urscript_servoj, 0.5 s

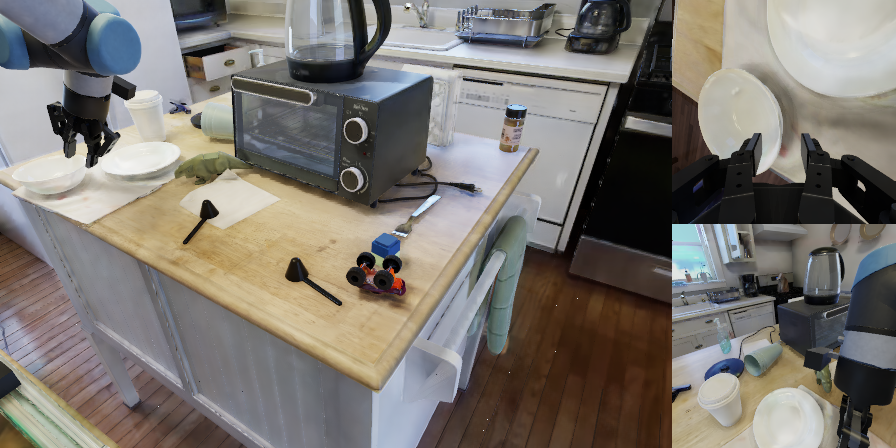R joints -173 -79 124 -129 -63 -14, 396 297 82, -16 43 -89, 30 -84 -46, 36. Camera 2 -557 419, 70 45 -55, 53 -85 -2
servoj([-3.0125, -1.3723, 2.1704, -2.2505, -1.1069, -0.2496])
rq_move(148)

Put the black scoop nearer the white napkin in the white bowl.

servoj([-3.0164, -1.3845, 2.1618, -2.2334, -1.1094, -0.2571])
